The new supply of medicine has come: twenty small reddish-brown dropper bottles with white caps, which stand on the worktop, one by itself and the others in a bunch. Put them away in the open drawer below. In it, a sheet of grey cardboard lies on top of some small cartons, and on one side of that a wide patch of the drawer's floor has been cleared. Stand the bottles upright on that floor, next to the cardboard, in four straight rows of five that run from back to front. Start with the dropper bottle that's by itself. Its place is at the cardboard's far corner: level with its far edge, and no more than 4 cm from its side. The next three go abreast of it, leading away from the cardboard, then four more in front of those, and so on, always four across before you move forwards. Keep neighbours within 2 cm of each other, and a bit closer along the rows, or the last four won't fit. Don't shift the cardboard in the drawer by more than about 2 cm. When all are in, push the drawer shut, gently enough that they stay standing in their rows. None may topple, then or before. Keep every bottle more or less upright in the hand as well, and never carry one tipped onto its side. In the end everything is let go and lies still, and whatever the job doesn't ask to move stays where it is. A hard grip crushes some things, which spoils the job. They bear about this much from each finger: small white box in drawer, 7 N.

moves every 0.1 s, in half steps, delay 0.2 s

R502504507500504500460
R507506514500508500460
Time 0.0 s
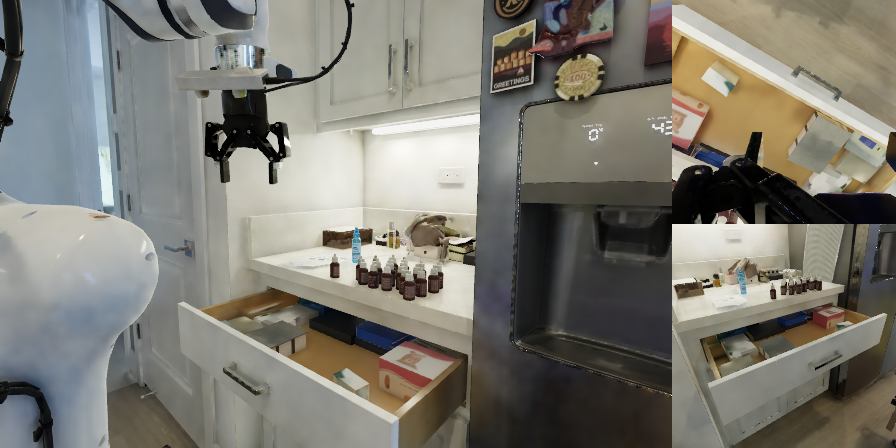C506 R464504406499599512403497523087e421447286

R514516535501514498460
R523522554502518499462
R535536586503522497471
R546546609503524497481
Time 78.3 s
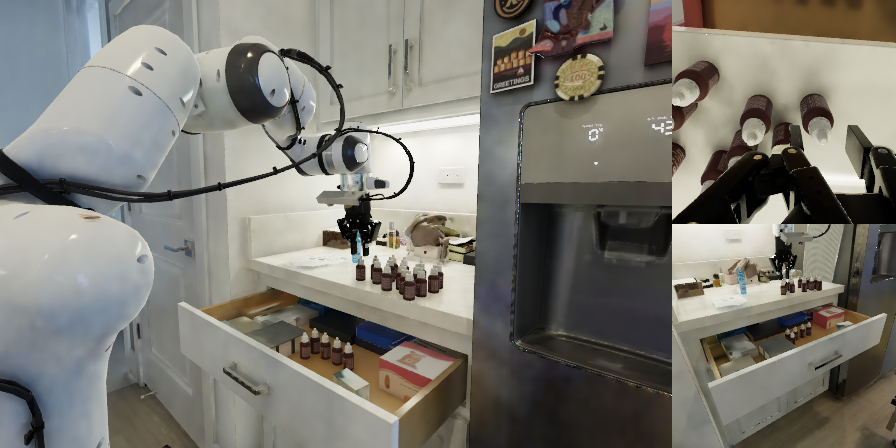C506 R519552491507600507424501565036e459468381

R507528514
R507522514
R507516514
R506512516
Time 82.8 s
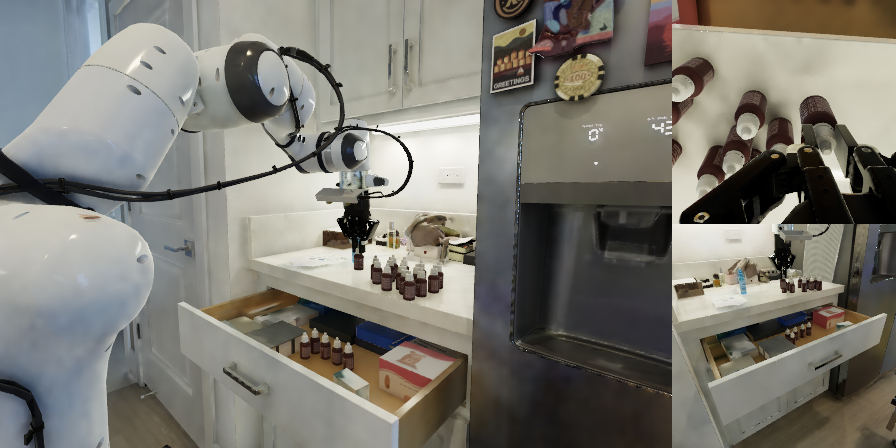C506 R516548490506600508425499566019e457464378

R374574374501504496490
R381606371502504494490
R409640389502504492490
R431662409504504493490
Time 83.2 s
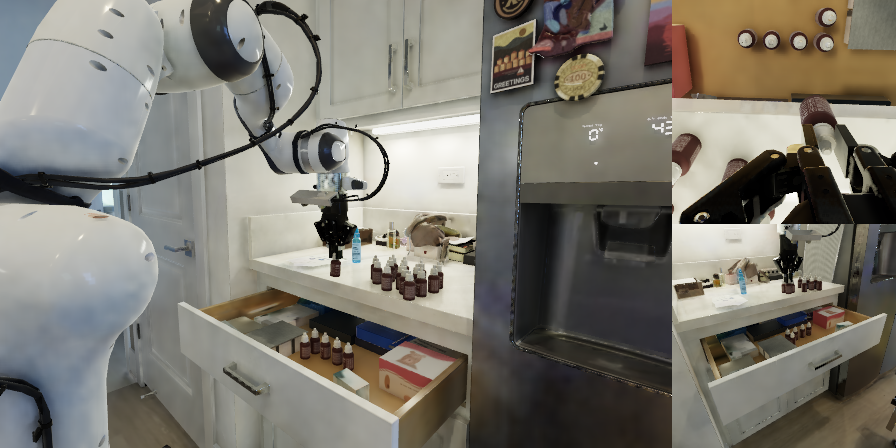C506 R498555477504600506426499568019e451455370

R459662437504502493490
R480654459504502493490
R494632482504502491490
R502616501504500491490
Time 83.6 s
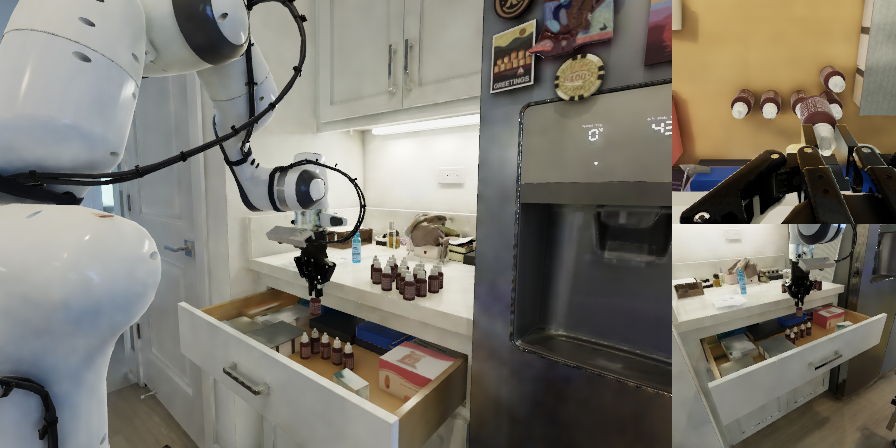C506 R488578466504600505428499569019e448453368

R506598510504500493490
R507584514504498493490
R508568517506498493490
R507558520506498493490
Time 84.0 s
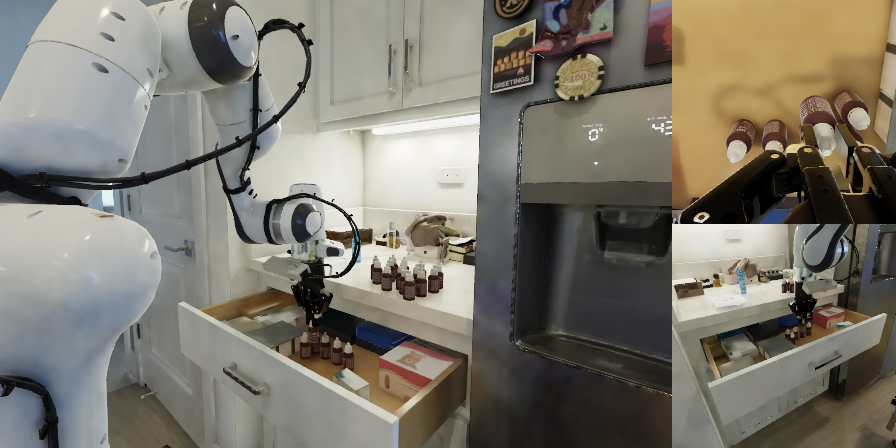C506 R488594464505600505429500570019e450457374

R509548521505498495490
R508542523505498495490
R510534523505498495490
R510532523505498495490
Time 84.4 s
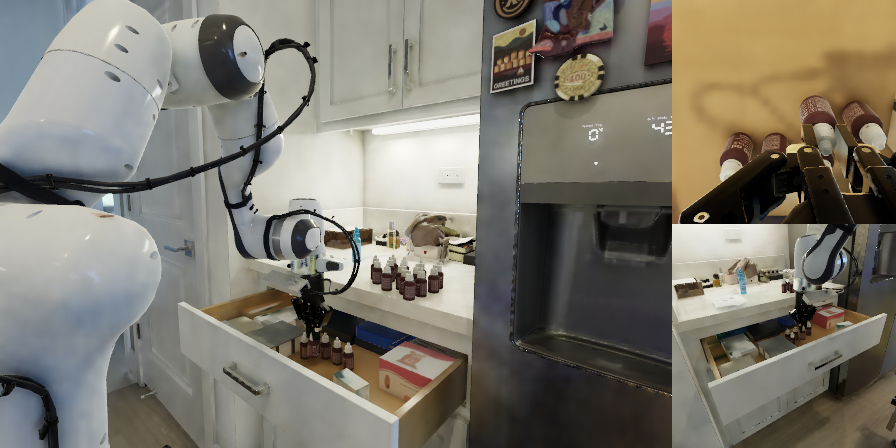C506 R488600464505600505429500570019e451460377

R509524521505498495490
R508518519505498495490
R508512519505498495490
R506510516505498495490
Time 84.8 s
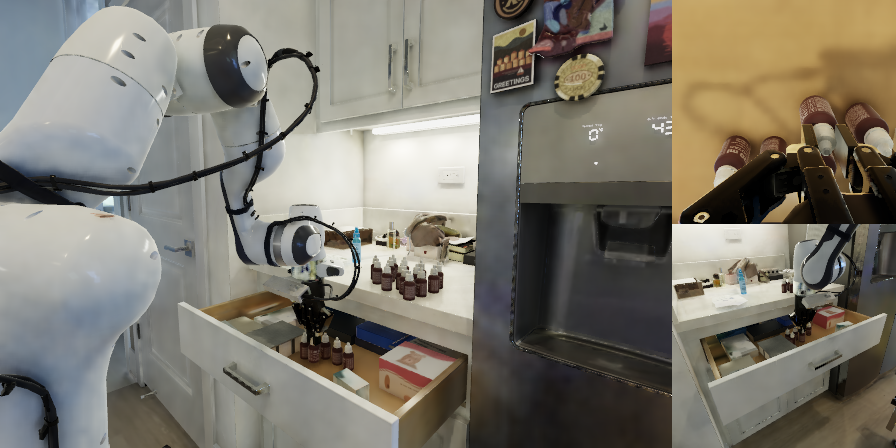C506 R488603465506600505429500570019e451462379

R506510516505498495490
R506510516
R505510512
R504508507
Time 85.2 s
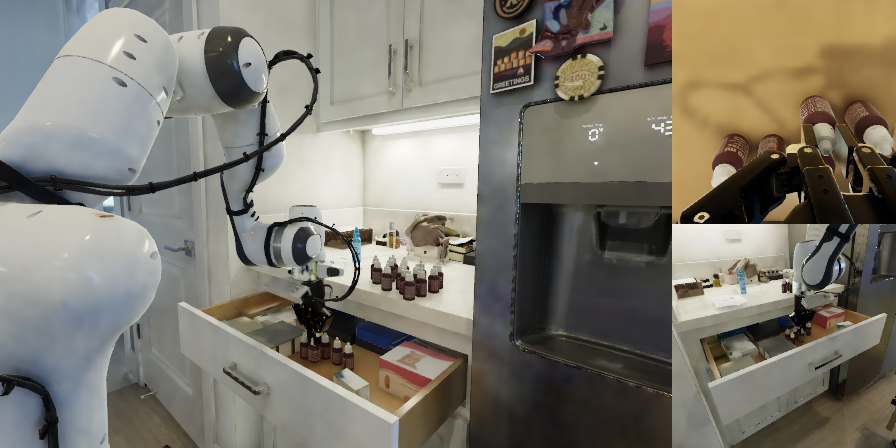C506 R489603466506600507428500570019e451463380

R503504505
hold
hold
hold
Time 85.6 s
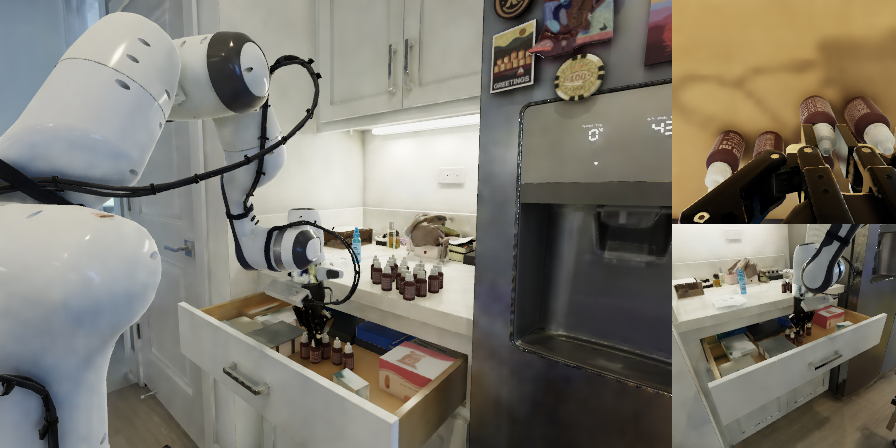C506 R489605467508599508428500569019e451464381

hold
hold
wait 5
R499498496498500501514
R499498496498500501510
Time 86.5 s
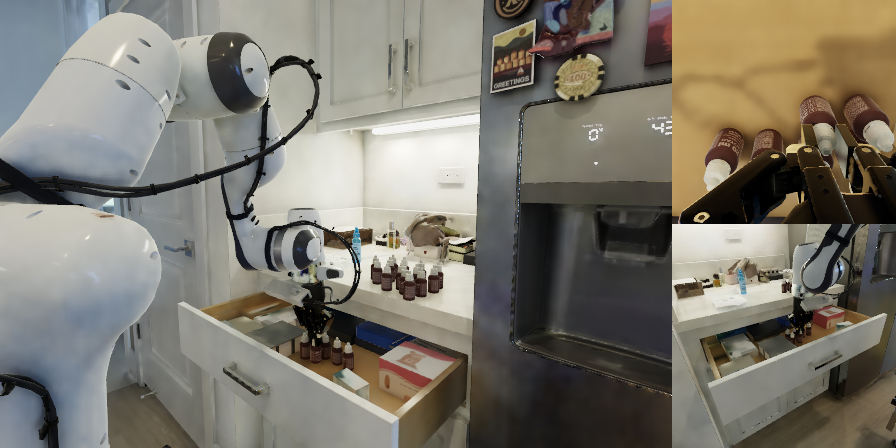C506 R489605467508599508428500569019e452464381

R499498496498500501510
R499498498
R499498498
R499498498
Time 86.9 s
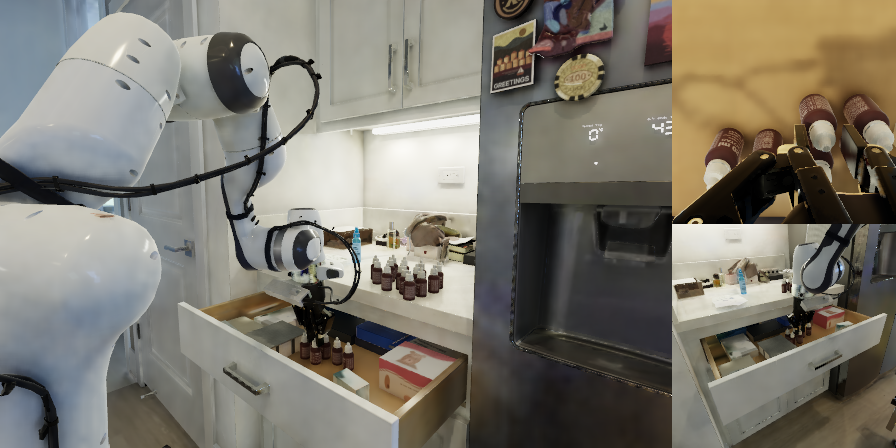C506 R489605467508599508428500569029e452464381

R501498498
hold
hold
hold
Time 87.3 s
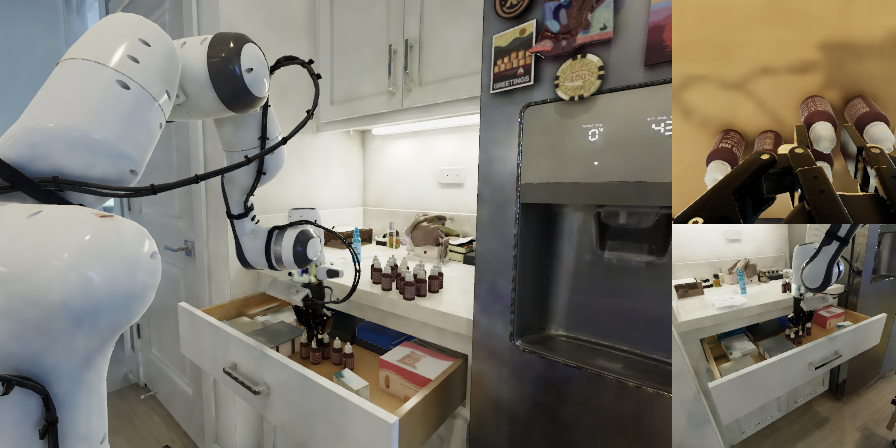C506 R489604467507599507428500569029e452464381

hold
R498490499
R498482499
R498456499
R499432498
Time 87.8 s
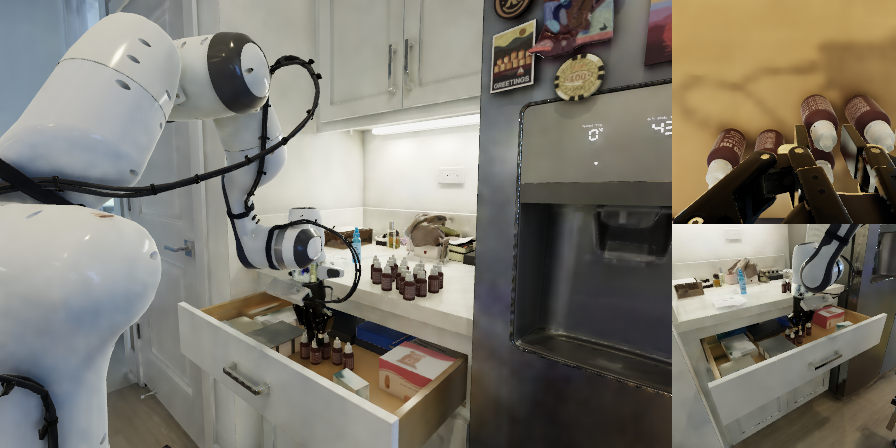C506 R489604467507599507428500570029e451463380

R501392498
R501362496
R509334498500500500507
R519318499500498500507
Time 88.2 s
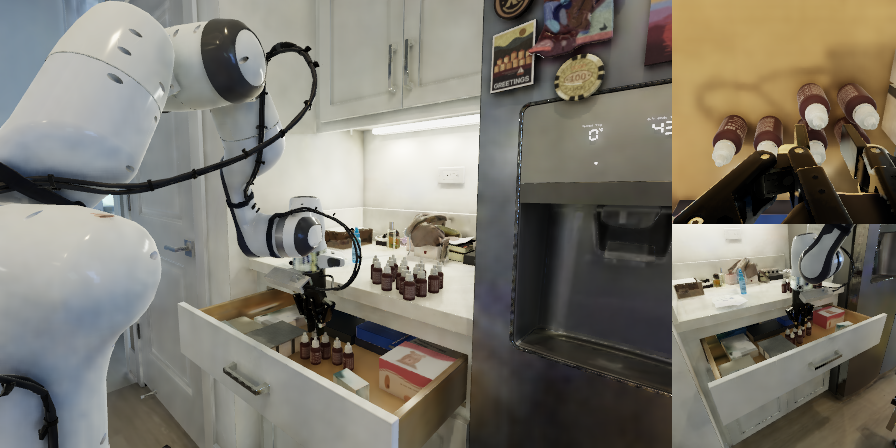C506 R490590468507600507429500570030e450457374

R542318505500496500505
R561324510500494500500
R593350525498492499500
R616372539498492499500
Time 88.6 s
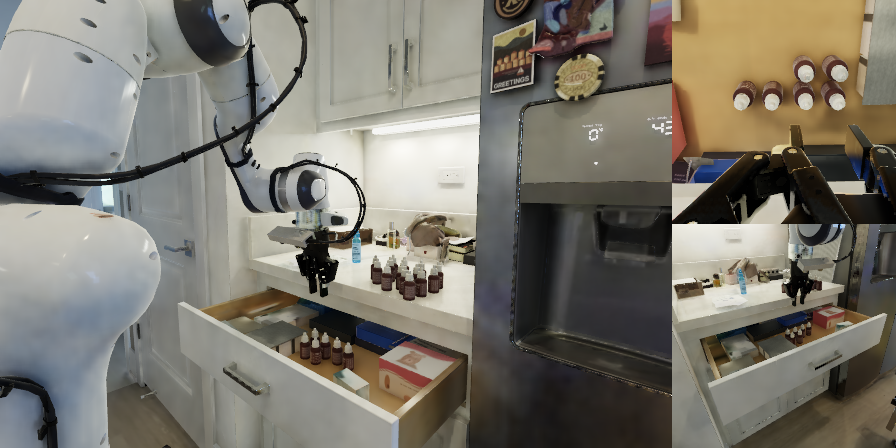C506 R494565469506600507429499570036e449451366

R638412555498490501500
R651444571497490503500
R644482580497490503500
R635510585499490504500
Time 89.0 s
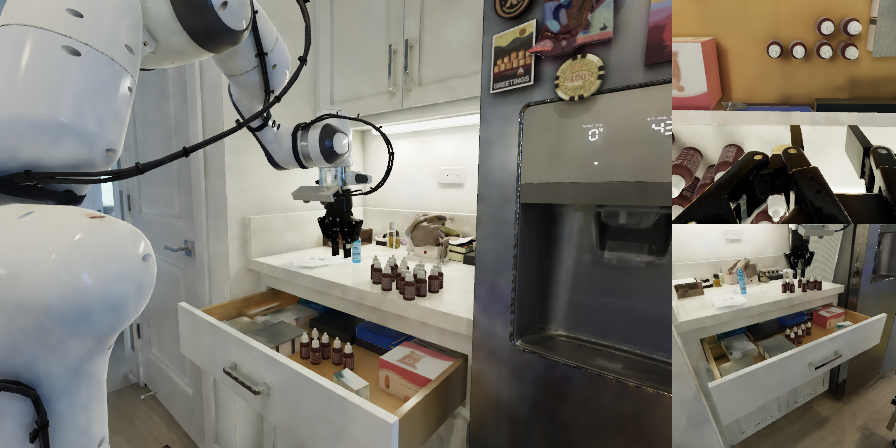C506 R512544472507600506428501569036e453452365

R599536578499490504500
R569548568501492504500
R536542553501492504500
R516528541501492502500
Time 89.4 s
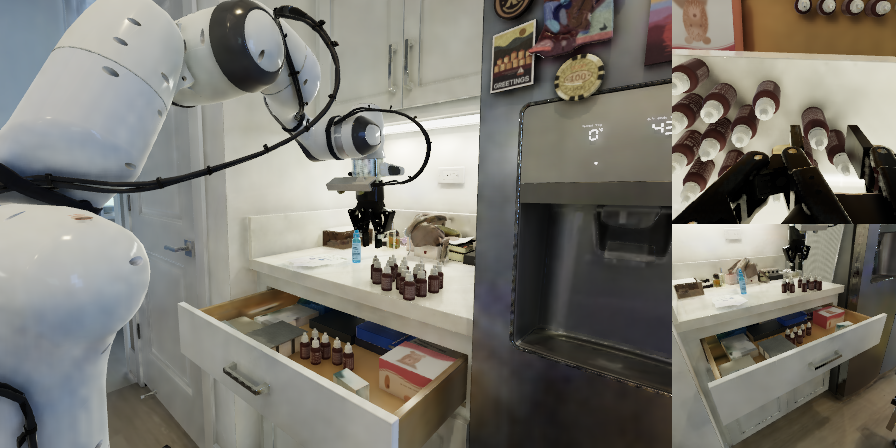C506 R529544478506600504427502568036e460461374

R504514532503494503500
R500508525503494503500
R496506522503494503500
R497510520503494503500
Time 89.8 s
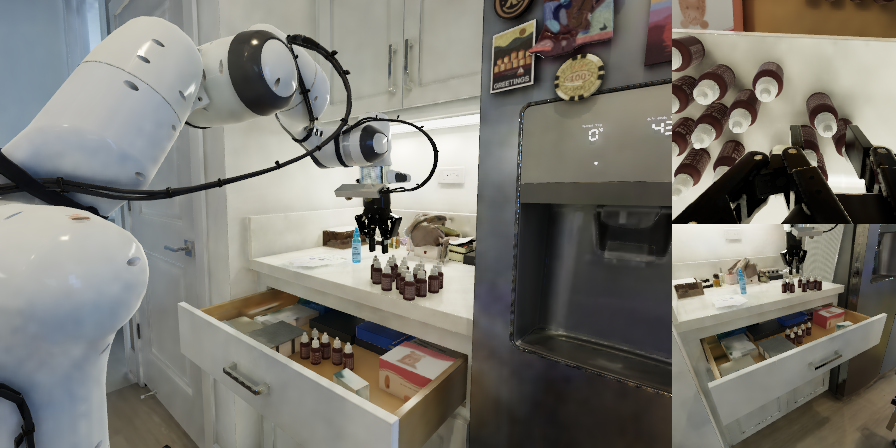C506 R531547481506600504426502568036e463466378

R498512516
R501512511
R502508507
R503502503
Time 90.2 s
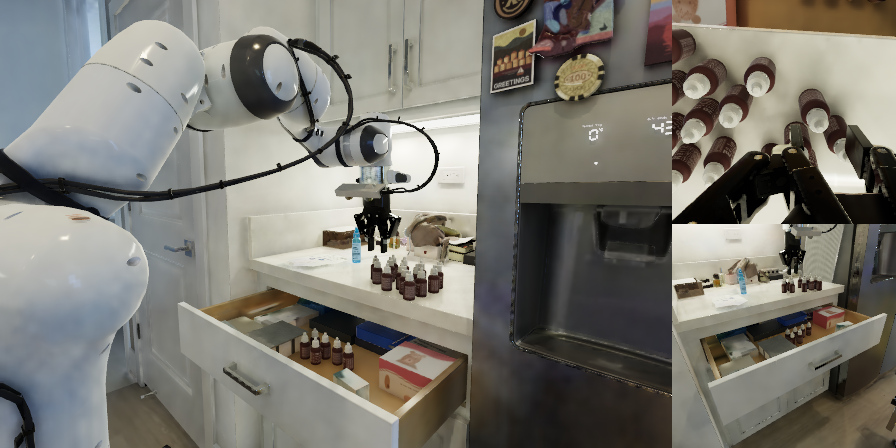C506 R531548483504600505425500566036e464467379

hold
R500496500
hold
hold
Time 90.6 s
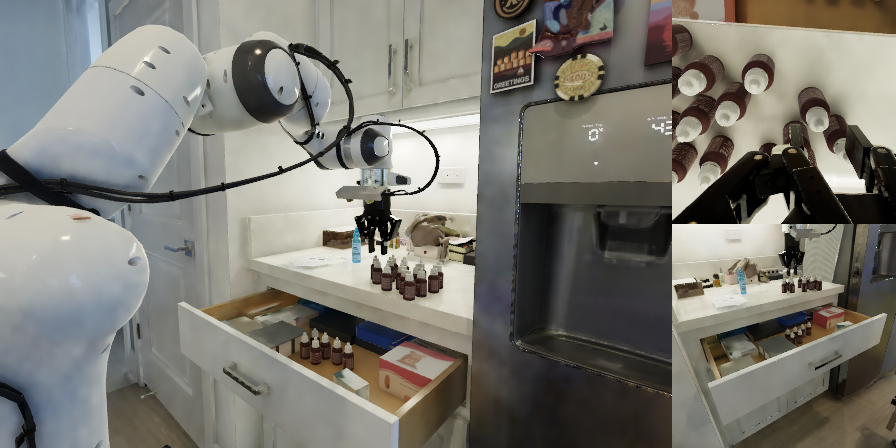C506 R531548483504600505424500565036e464468379

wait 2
R499512498
R498526499
R498536499
R500544500
R499542502
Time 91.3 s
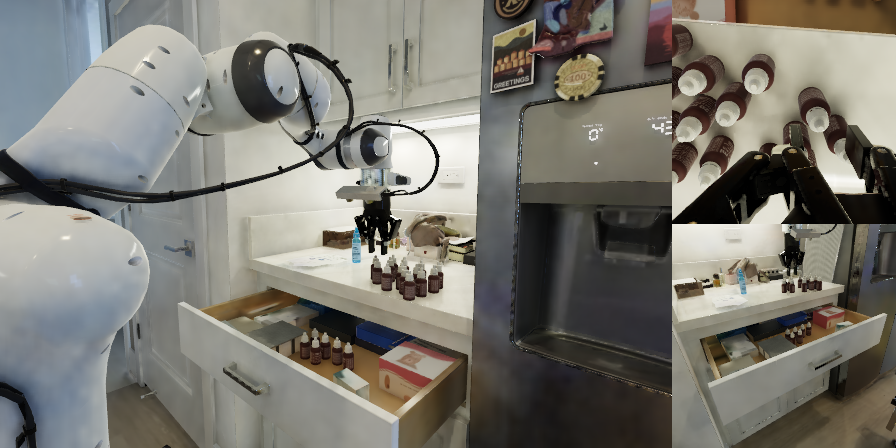C506 R531549483504600505424500565036e464469380

R499538502
R499530504
R499526504
R499518504
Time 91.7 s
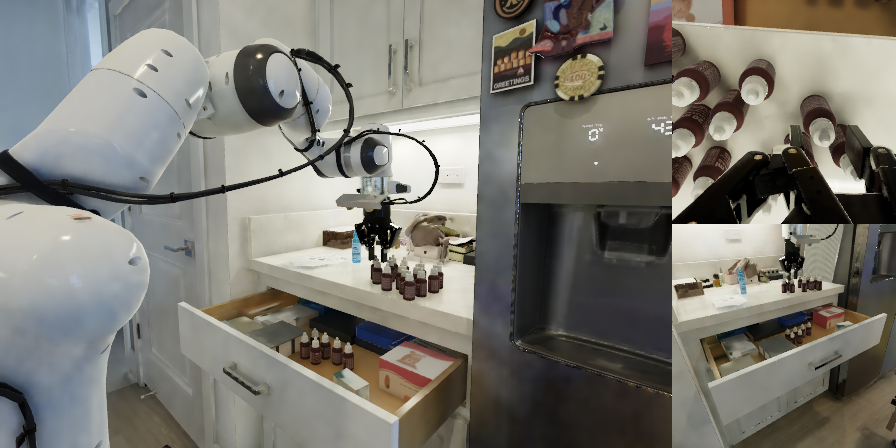C506 R531554483504600504424500566036e464469380

R499512502
R499508502
R499508502
R499508502
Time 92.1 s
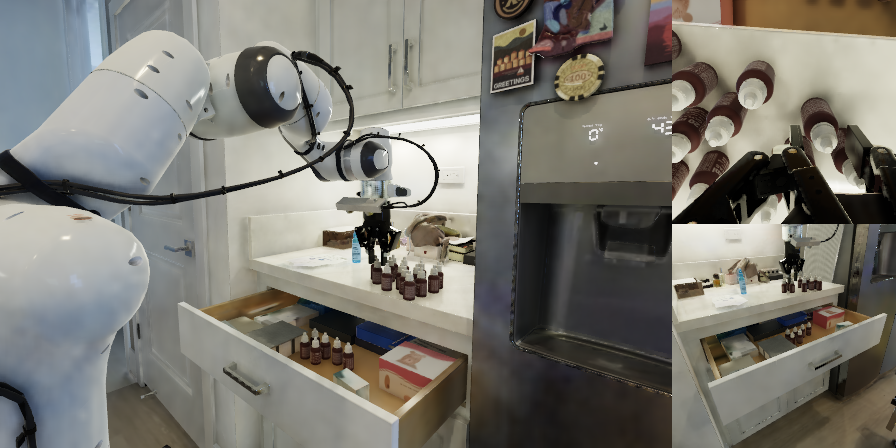C506 R531556483504600504424500566036e464470381

R499508502
R498506501
R498504499
hold
R496498499
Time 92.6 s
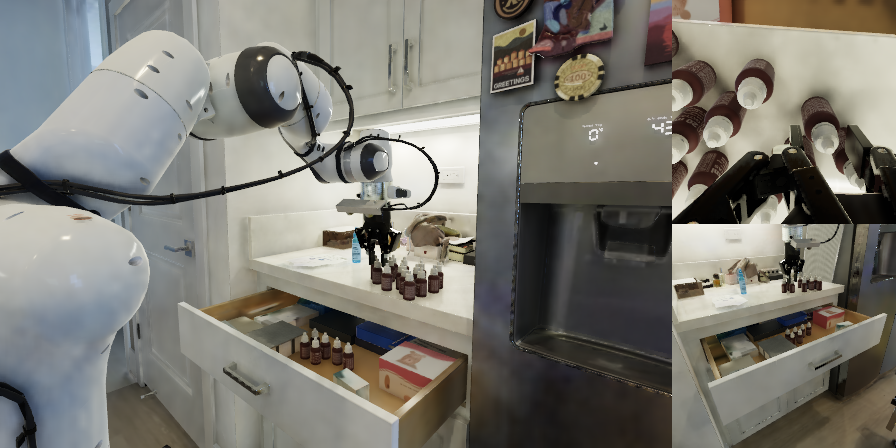C506 R531557483505600505425500566036e464470381

R496496499
R496496499
R496496499
R498496499
R499496498
R499496498
R499496498
hold
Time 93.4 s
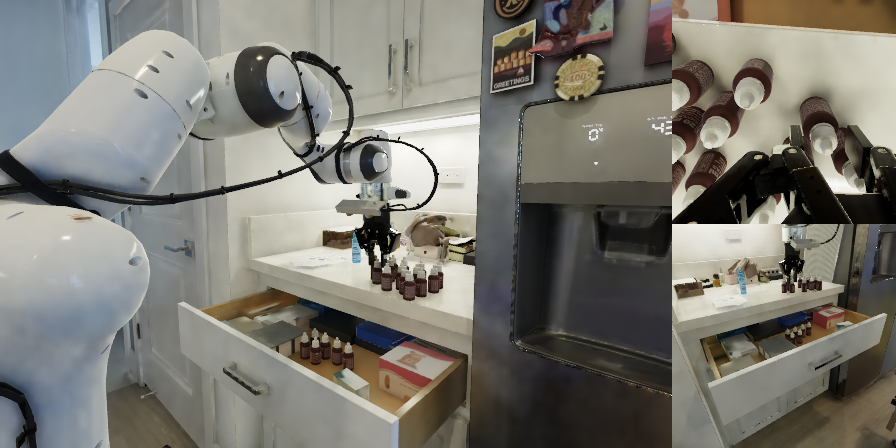C506 R531557484505600505424500566036e464470380

hold
hold
hold
R501502498500500500464
R501500498500500500464
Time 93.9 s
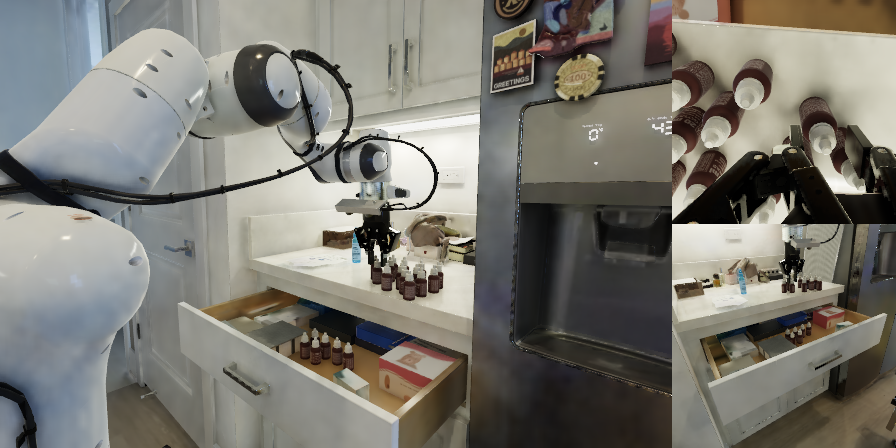C506 R531557484505600505424500566036e464469380

R500500500500500500468
R502500501500500500477
R502500501500500500481
R502500501500500500481
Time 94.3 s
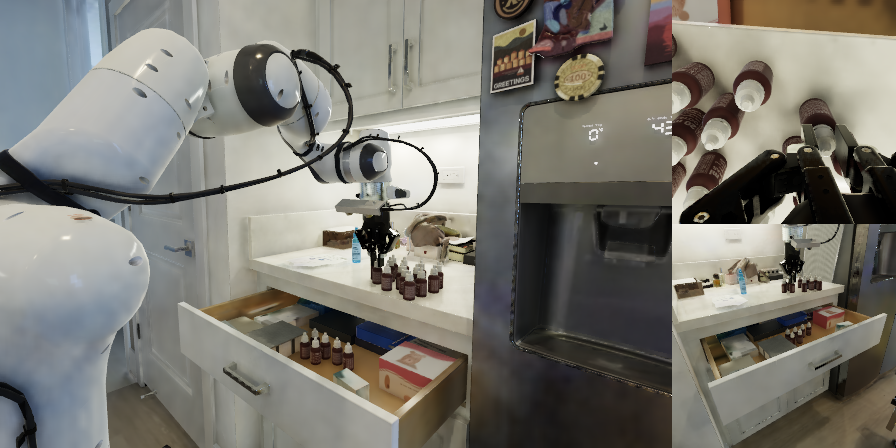C506 R531557483505600505424500565019e464469380

R502500501500500500481
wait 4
R500496500
R500494500
R500480500
R500468500
R491452494
R481442485
R449452460498502501490
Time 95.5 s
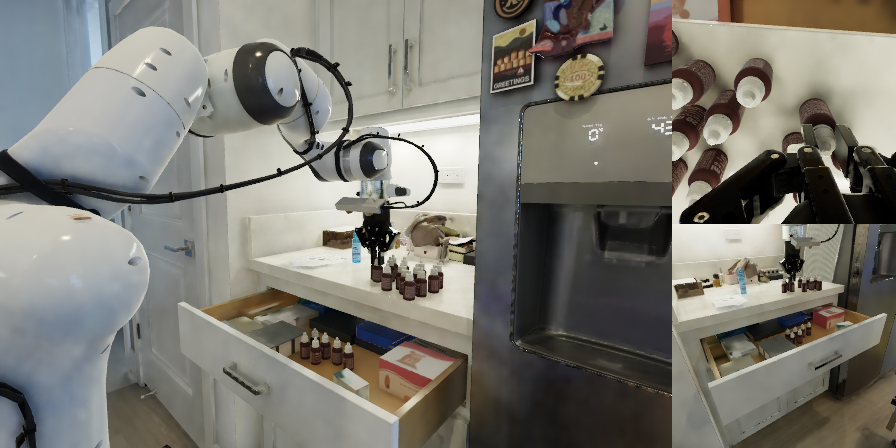C506 R531554484505600507424500566019e463468379

R417468437
R380500406494504500490
R357524390496506499490
R355564383497506497490
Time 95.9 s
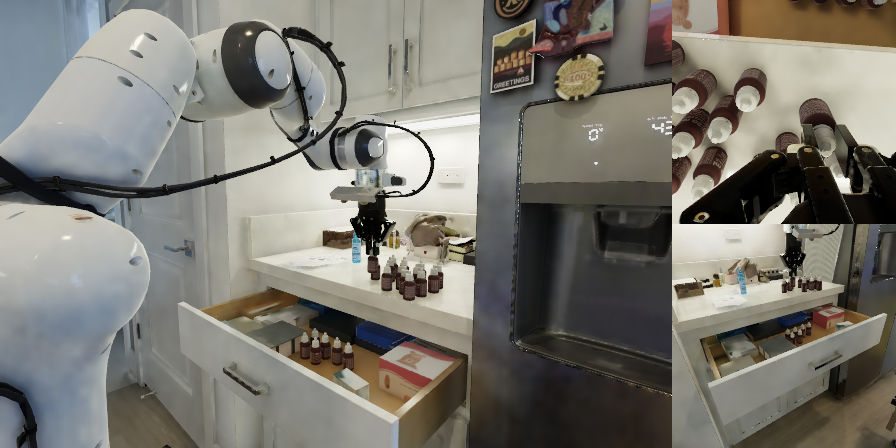C506 R523548479503600506424498565019e459461374

R362596381497506495490
R391630397499508496490
R417654414500508494490
R451658442500506494490
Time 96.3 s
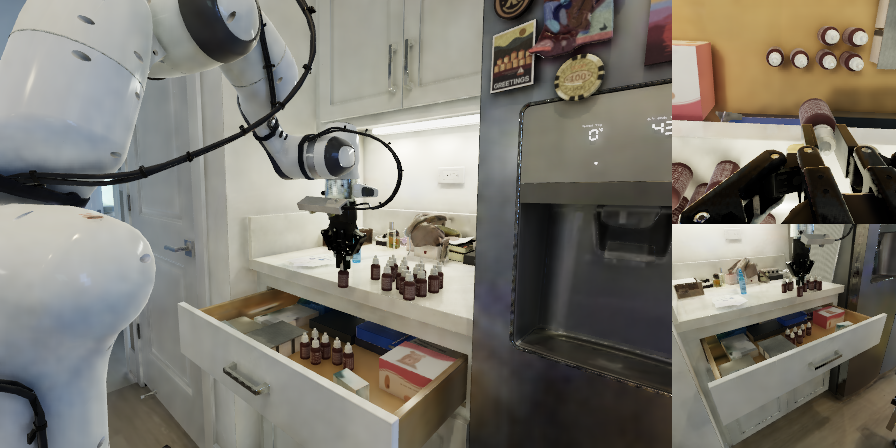C506 R503560466502600505425498567019e452451365

R475652462500506494490
R493632486500506494490
R505618503500506494490
R509598515502504494490
